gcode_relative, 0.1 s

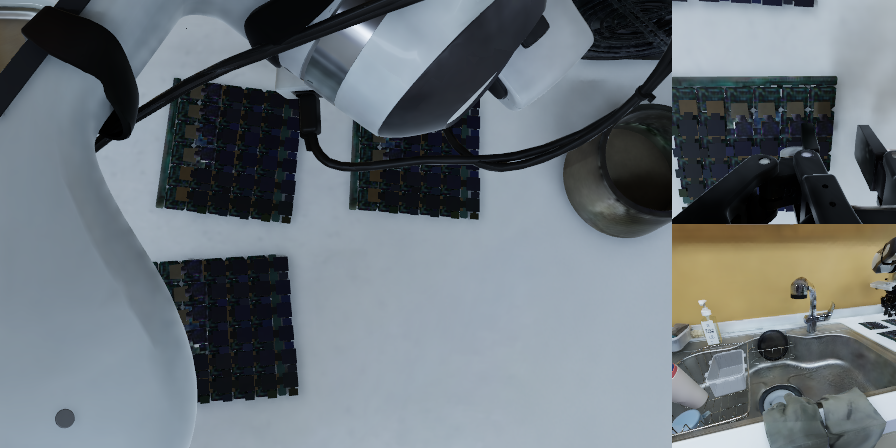R 728 -349 36, 5 -2 -100, 100 -8 5, 28. Camera 453 -208 699, 23 -13 -97, -3 -99 12

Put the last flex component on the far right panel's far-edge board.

G91 G1 X-8.7 Y8.1 Z7.7 A0.2 B0.5 C0.2 S27.7
